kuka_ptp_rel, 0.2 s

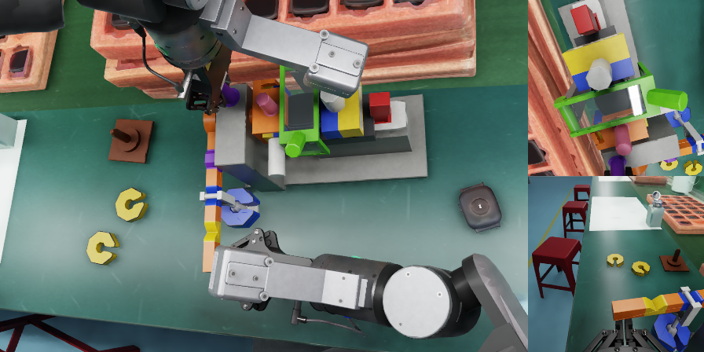R joints -31 24 -20 -123 -8 6 54, 175 64 120, 10 93 -35, 99 -11 0, 1. L joints -119 6 129 -99 -61 56 -46, 367 57 184, 6 25 -97, -98 21 0, 18. Camera 149 -197 696, 21 34 -92, 8 -94 -34

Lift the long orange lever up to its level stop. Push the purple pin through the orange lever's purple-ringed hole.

R: PTP_REL {A1 0.01, A2 0.00, A3 0.07, A4 -0.06, A5 0.04, A6 0.04, A7 0.07}
R: GRIP(1.7)
L: GRIP(0.0)
